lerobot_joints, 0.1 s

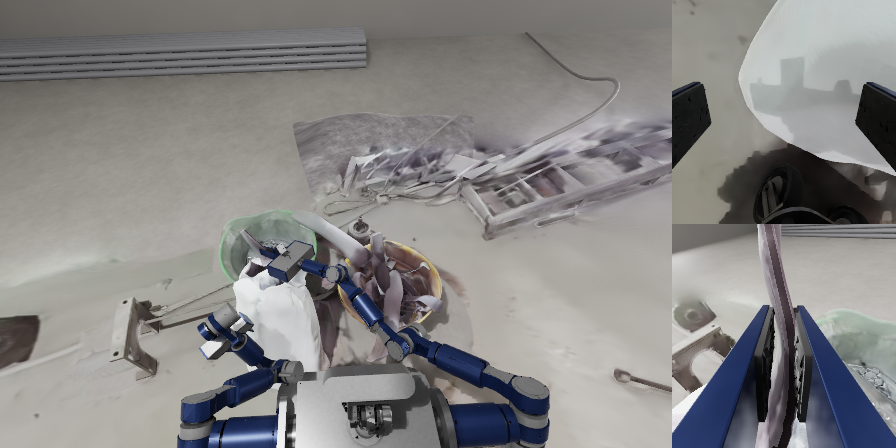R joints -39 132 87 -38 25 32 -39, 573 297 596, 52 81 -25, 80 -57 -17, 9. L joints -118 -117 89 -142 49 144 -3, 327 393 412, 28 -1 -96, 63 -75 20, 86. Camera -89 51 1510, 65 -2 -76, -5 -100 -2
{"right_j1.pos": -38.8, "right_j2.pos": 131.7, "right_j3.pos": 87.0, "right_j4.pos": -38.1, "right_j5.pos": 25.2, "right_j6.pos": 32.0, "right_j7.pos": -38.7, "right_grip.pos": 10, "left_j1.pos": -118.4, "left_j2.pos": -117.3, "left_j3.pos": 88.8, "left_j4.pos": -142.1, "left_j5.pos": 49.0, "left_j6.pos": 144.2, "left_j7.pos": -3.1, "left_grip.pos": 100}

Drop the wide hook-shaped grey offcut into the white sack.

{"right_j1.pos": -38.8, "right_j2.pos": 131.7, "right_j3.pos": 87.0, "right_j4.pos": -38.1, "right_j5.pos": 25.2, "right_j6.pos": 32.0, "right_j7.pos": -38.7, "right_grip.pos": 0, "left_j1.pos": -118.4, "left_j2.pos": -117.3, "left_j3.pos": 88.8, "left_j4.pos": -142.1, "left_j5.pos": 49.0, "left_j6.pos": 144.2, "left_j7.pos": -3.1, "left_grip.pos": 100}
